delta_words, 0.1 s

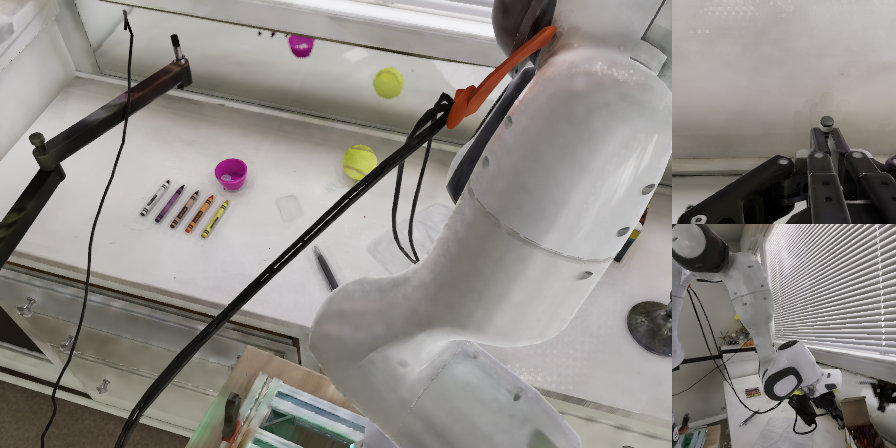R 352 798 706, 16 87 47, -95 0 32, 8. Camera 846, 0 79 61, 100 0 0

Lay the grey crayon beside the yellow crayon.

R left 2 up 2 near 1 tipaway 0 close 8
